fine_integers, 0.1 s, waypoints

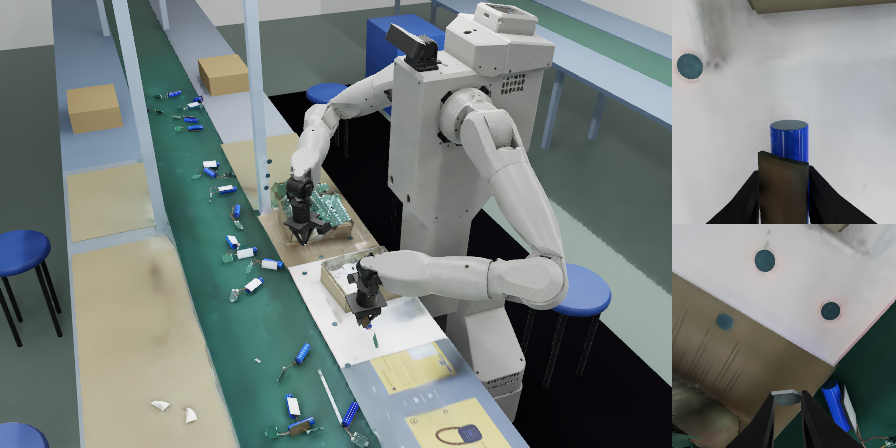R 417 -110 100, -4 -2 -100, 84 54 -4, 16. L 357 262 56, 0 -16 -99, -100 2 0, 28. Camera 895 1496 1310, -28 -77 -56, -94 34 0
41692,-10985,9953,-14884,-27329,548,1647,35698,26157,5555,21152,-21518,1732,2753

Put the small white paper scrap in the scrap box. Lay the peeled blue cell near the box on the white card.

40664,-9154,10445,-14922,-27350,589,0,34350,27019,5721,20372,-22093,1810,0
